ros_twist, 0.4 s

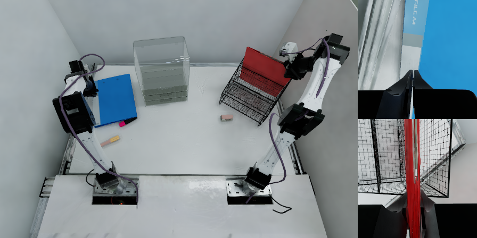R 439 -466 288, 55 34 -76, 77 -56 30, 11. L 471 489 79, 47 19 -86, 38 -93 0, 0. Camera -166 17 965, 48 0 -88, 0 -100 0

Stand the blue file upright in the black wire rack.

right_twist: {linear: {x: 0.000, y: -0.002, z: 0.007}, angular: {x: -0.02, y: -0.02, z: -0.01}}
right_gripper: {position: 0.080}
left_twist: {linear: {x: 0.000, y: 0.000, z: 0.000}, angular: {x: 0.00, y: 0.00, z: 0.00}}
left_gripper: {position: 0.000}
